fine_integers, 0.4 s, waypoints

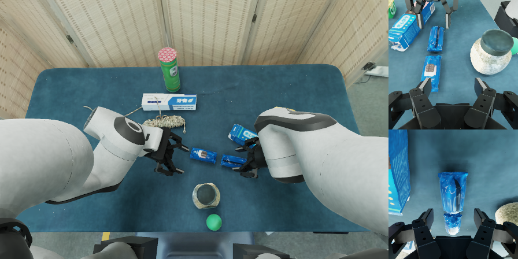R 367 -143 69, 9 57 -82, -99 16 0, 62. L 344 51 103, -11 -69 -72, -99 15 0, 68. Camera 147 -17 856, 38 4 -92, 6 -100 -2
36676,-14338,6929,-17042,19965,5380,6202,34401,5142,10314,16113,-18823,6524,6754

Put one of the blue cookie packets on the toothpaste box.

36732,-14592,2850,-16945,20053,5305,6227,34441,5074,10218,16077,-18789,6534,6794
